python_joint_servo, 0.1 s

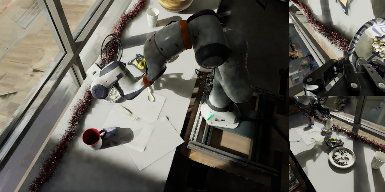R joints 37 19 -15 -116 -58 118 38, 605 67 175, 32 -73 -61, -22 57 -79, 14. Camera 163 713 1179, 17 -48 -86, -94 -35 1
arm.servo_j([0.648, 0.330, -0.258, -2.023, -1.005, 2.061, 0.666])
arm.gripper.move(0.014)

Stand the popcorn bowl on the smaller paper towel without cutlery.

arm.servo_j([0.681, 0.386, -0.256, -1.972, -1.031, 1.974, 0.699])
arm.gripper.move(0.013)
